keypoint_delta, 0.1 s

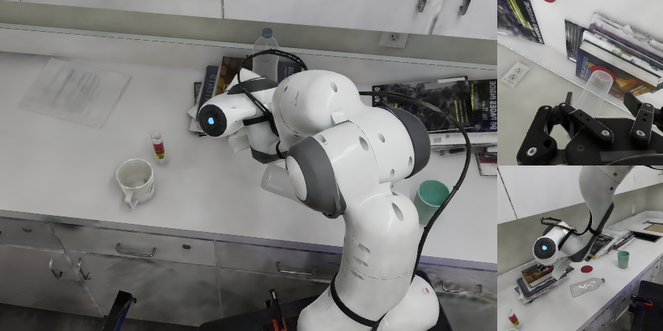R 36 1097 979, 33 60 73, -89 46 2, 88. Camera 1300, 0 82 57, 100 0 0

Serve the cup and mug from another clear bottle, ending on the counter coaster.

R514487482493530490491539448
